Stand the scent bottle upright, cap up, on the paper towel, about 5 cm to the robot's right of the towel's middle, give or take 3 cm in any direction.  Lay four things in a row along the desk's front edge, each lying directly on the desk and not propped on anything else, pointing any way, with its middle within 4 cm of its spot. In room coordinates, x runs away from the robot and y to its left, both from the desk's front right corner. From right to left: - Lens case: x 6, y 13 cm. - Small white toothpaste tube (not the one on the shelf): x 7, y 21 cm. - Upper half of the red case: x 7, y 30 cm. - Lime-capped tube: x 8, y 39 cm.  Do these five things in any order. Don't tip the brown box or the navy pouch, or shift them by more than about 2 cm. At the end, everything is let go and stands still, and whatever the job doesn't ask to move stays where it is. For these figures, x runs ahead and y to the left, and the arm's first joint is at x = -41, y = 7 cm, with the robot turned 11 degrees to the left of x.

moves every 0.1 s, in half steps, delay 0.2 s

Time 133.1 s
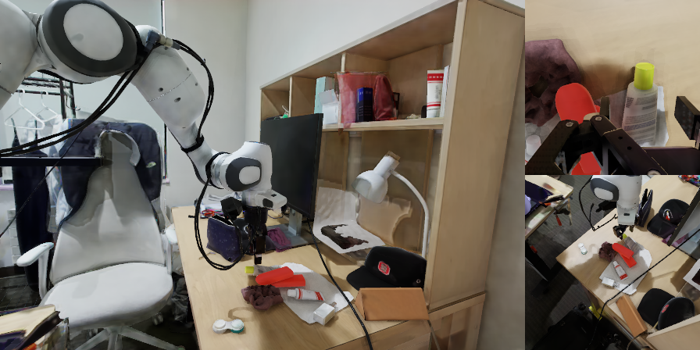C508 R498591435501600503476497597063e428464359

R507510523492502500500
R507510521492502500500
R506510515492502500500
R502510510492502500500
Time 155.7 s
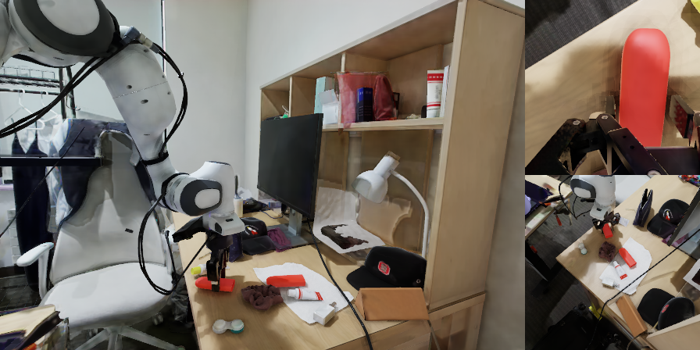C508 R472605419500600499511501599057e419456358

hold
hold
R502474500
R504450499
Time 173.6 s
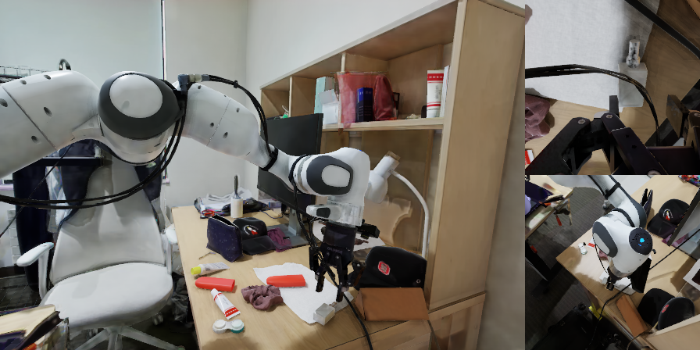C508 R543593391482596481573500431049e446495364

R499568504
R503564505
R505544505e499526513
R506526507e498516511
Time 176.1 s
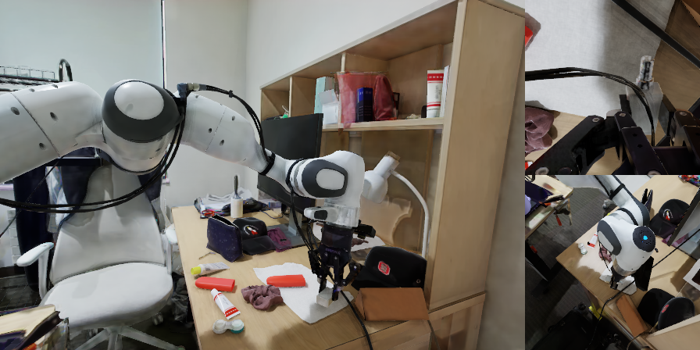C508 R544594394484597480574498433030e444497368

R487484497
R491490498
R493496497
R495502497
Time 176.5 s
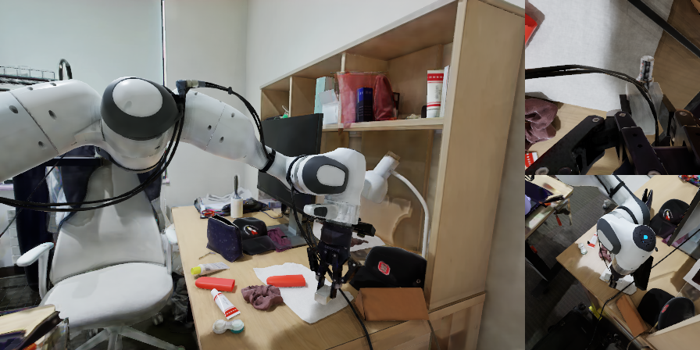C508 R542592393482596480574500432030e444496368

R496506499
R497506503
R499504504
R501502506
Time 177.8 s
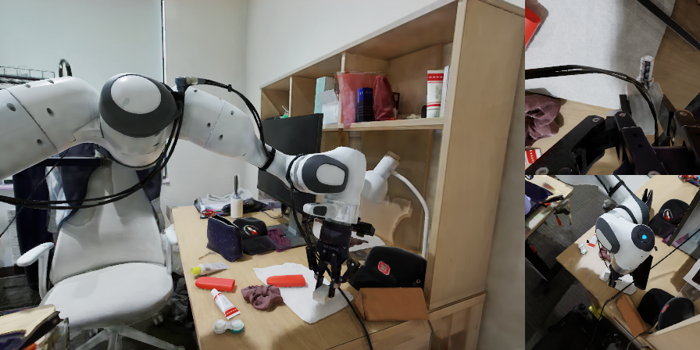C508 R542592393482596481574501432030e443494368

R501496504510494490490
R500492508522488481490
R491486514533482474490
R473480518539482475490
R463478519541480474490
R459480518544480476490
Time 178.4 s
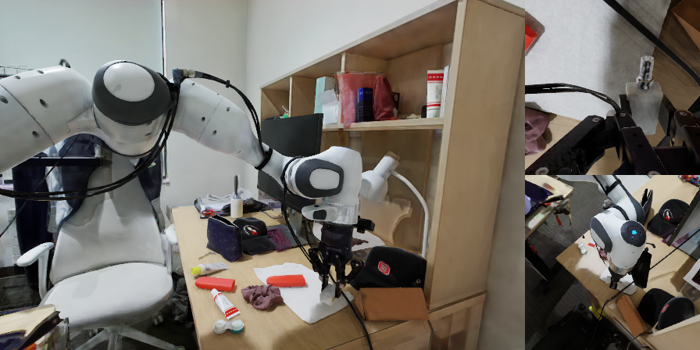C508 R546592396496600492579498439030e440486368

R458484516544480476490
R462486513546480477490
R468486511546480477490
R476484510546480477490
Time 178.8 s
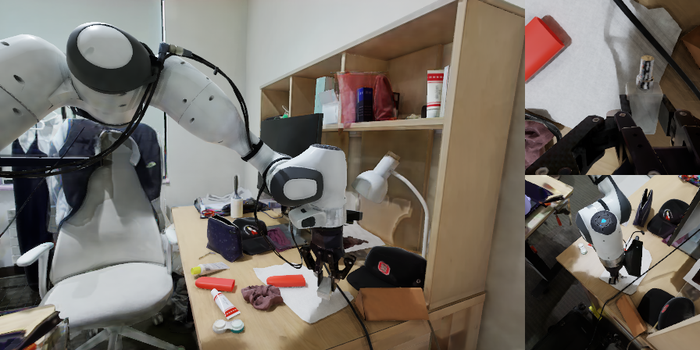C508 R543591401510599514585499448030e434474364

R481482508547480479490
R486482509547480479490
R488484511548480479490
R492486512548480479490
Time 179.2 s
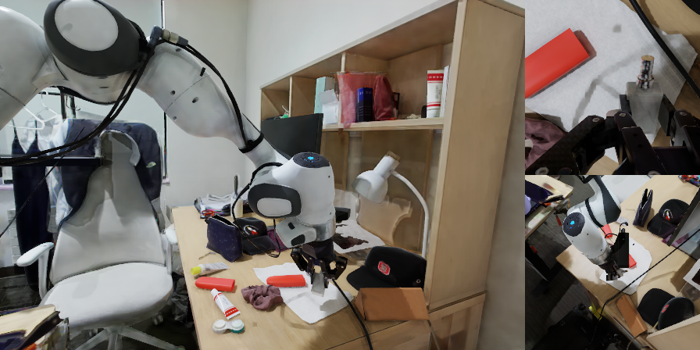C508 R540590404517591539591501458030e435468356

R495490513549480481490
R497492515549480483490
R498496519550480485490
R500498518552480486490
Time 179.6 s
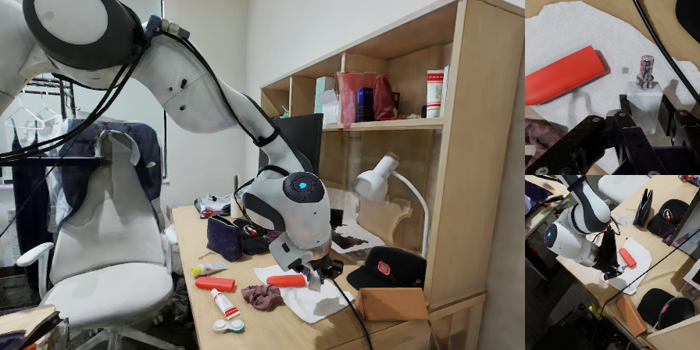C508 R538590407521577561595500468030e439466347

R504506518555480488490
R508512517555480489490
R511520514555480491490
R518522514555482491490
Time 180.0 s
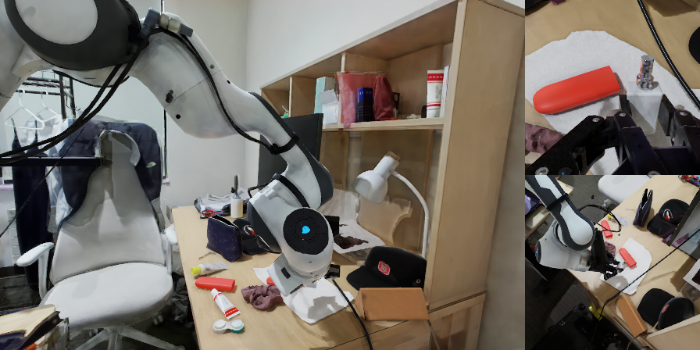C508 R535588410516558580598500480030e444468339

R525528513554484492490
R529532512548486493490
R531530509538492495490
R532528507524496499490
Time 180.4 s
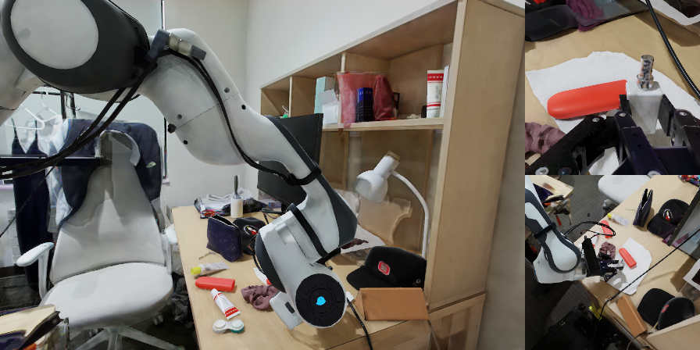C508 R533591411508537593600500491030e450476334

R530526505516500500490
R528522506510502500490
R526522504508502500490
R525524500506502501490
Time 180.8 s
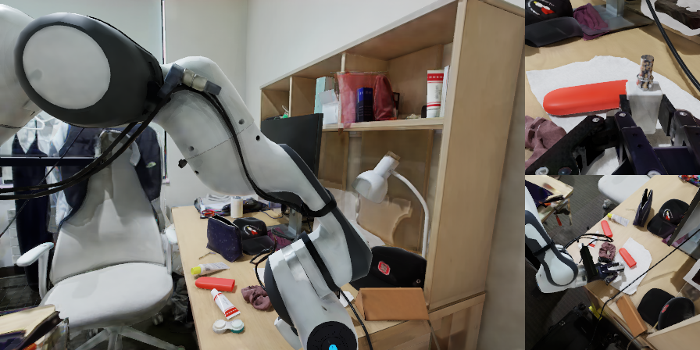C508 R534594412506529595600500493030e455483332

R524520497506502501490
R522518497507502503490
R522514497507502503490
R519512496507502503490
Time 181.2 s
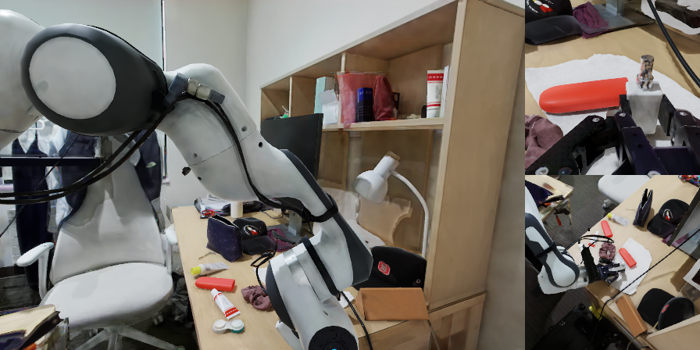C508 R534596412506529595600499494030e456485332

R519510496507502503490
R519510496507502503490
R518510496505502503524
R513508495502502502524
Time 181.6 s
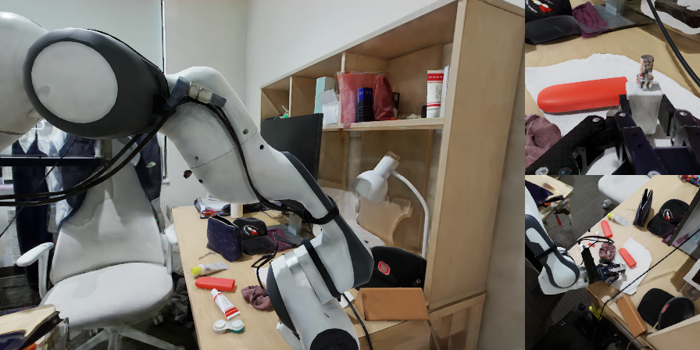C508 R535596412506528596600499493030e456486332

R509504496502502502524
R503500497500502502516
R500498500498500502507
hold
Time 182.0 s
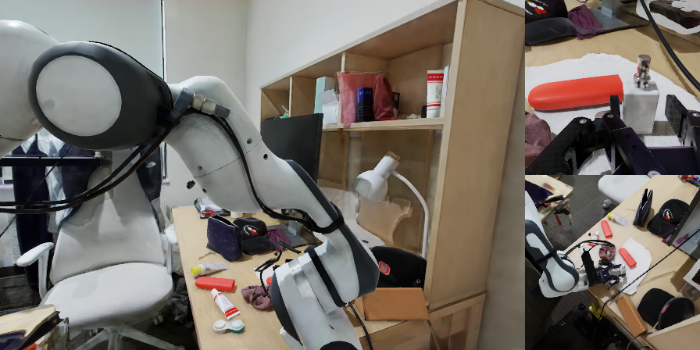C508 R537597412508525596600500492054e457488331

hold
R496500501
R494500501
R494500501
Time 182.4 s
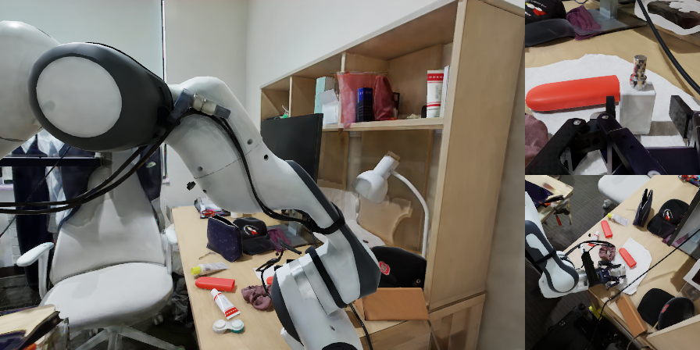C508 R538597412508525596600500492054e457489332

R496500499
hold
hold
R498498498
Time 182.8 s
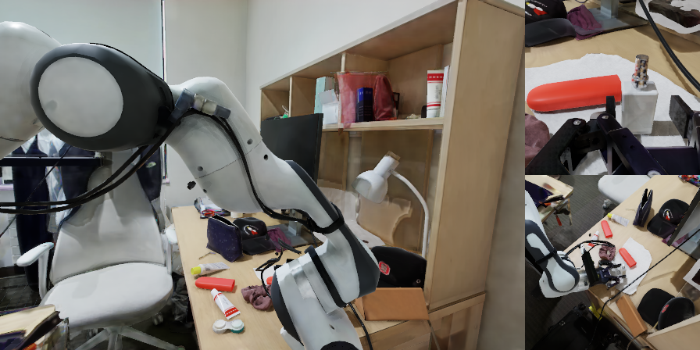C508 R537597412507526596600501492054e457489332

hold
hold
R496500499
R496502499
R495502497
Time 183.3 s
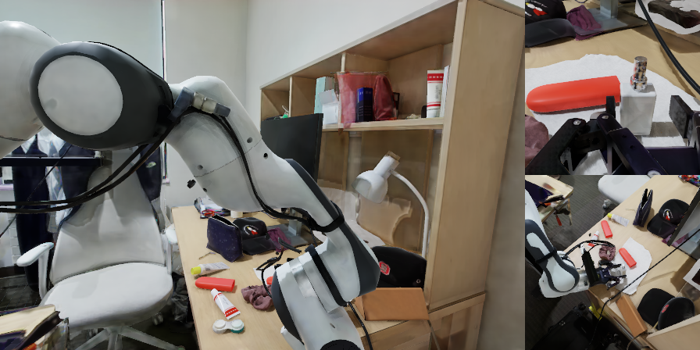C508 R537597412507526596600500492054e457488332

R493486479
R493468459
R486436438
R481406424
R470384431
R460374443
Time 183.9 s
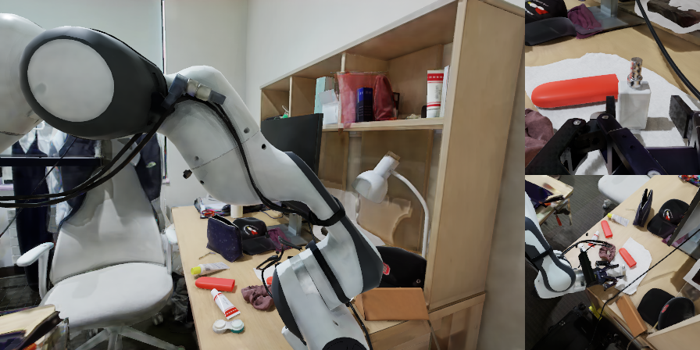C508 R537592406507528596600500493054e455483330

R461406466
R465442483
R472474494
R481494498
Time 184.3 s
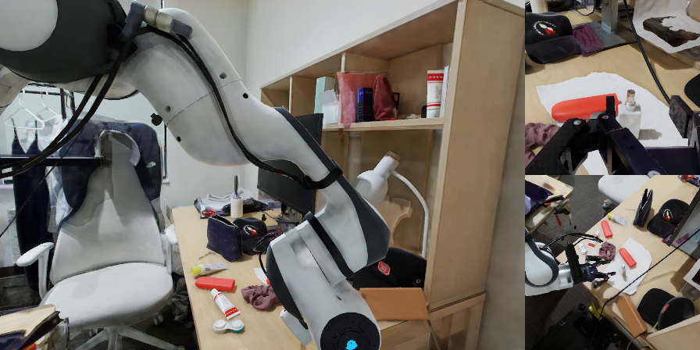C508 R535577399508528596600500492054e449472327

R489502498
hold
R506496499
R508496500
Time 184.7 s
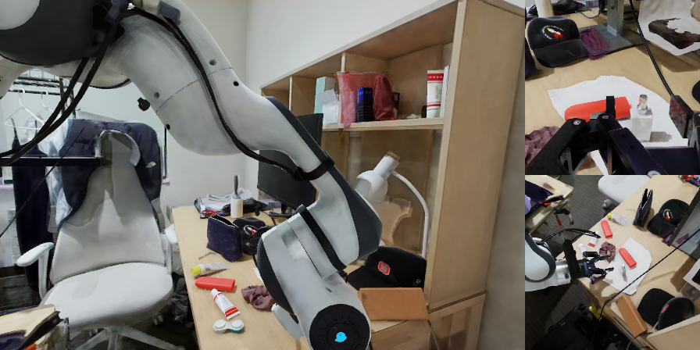C508 R532577399507527596600502492054e447469327

R509498502
R507498505
R507498505
R507500505
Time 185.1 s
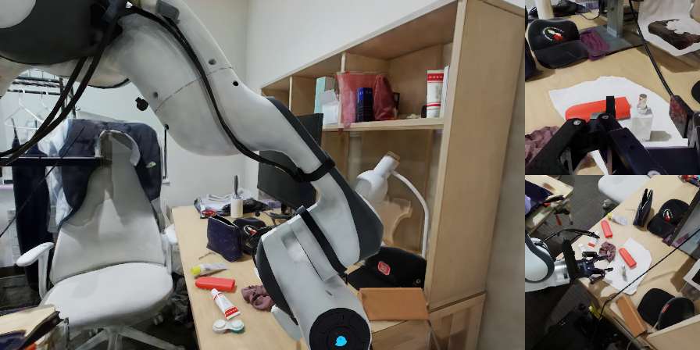C508 R532576398507527596600502492054e447469326

R507502503
R504504501
R504506499
R502506500
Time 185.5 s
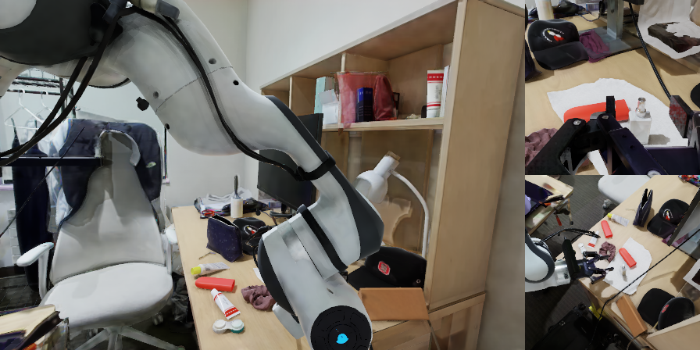C508 R532575399507526596600501493054e447470326

R502506500
R502506502
R502506502
R502504502
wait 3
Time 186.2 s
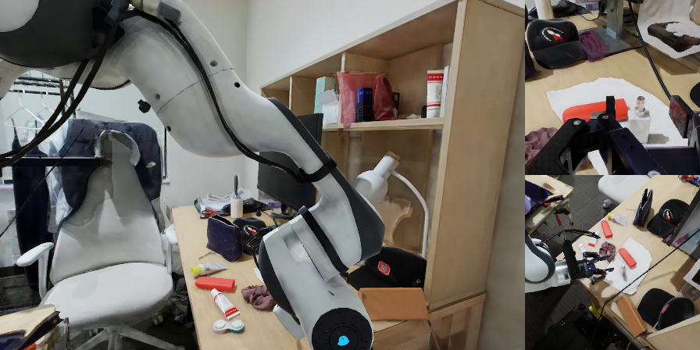C508 R533576399507526596600501493054e448470326

hold
hold
hold
hold
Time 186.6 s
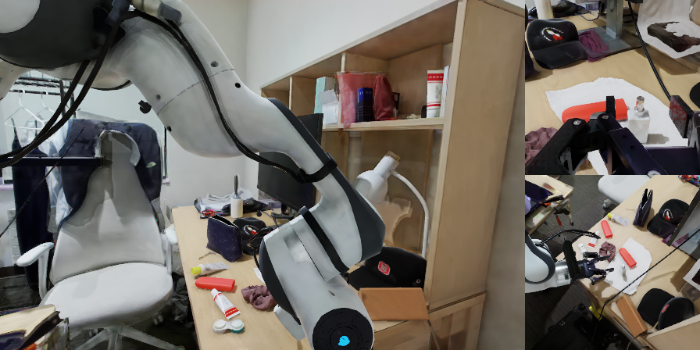C508 R533576399507526596600501493054e448470326

hold
hold
hold
hold
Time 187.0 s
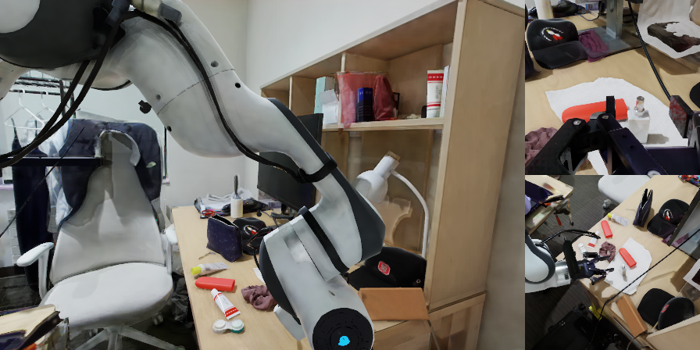C508 R533576399507526596600501493054e448470326

hold
hold
hold
hold
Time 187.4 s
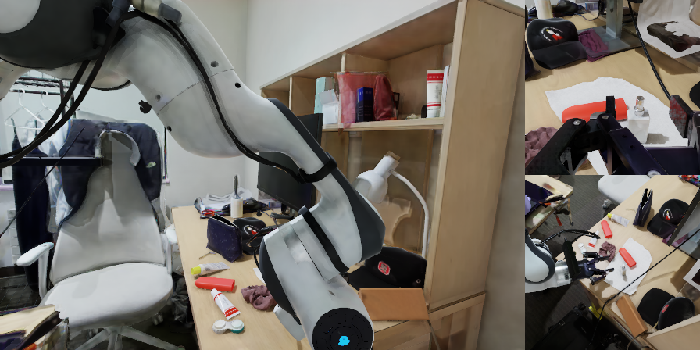C508 R533576399507526596600500493054e448470326

done
